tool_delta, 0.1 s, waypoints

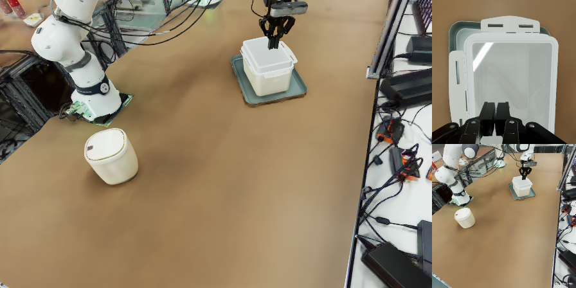R 148 587 985, -12 99 -3, -97 -12 -21, 1. Camera 743, -9 75 65, 99 12 0

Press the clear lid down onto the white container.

R500499503501500500501
